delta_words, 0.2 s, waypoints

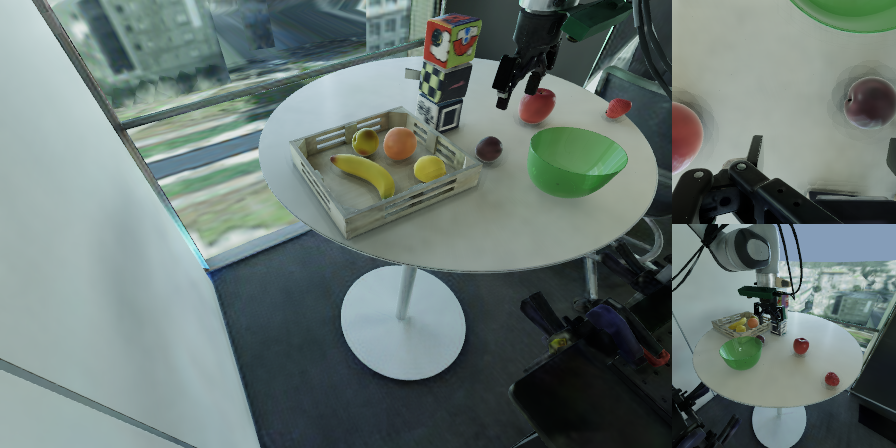R 346 339 637, 2 100 -1, -83 1 -56, 88. Camera 449, -5 73 68, 100 7 0

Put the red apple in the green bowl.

R right 27 up 1 away 25 tipaway 1 tipleft 1
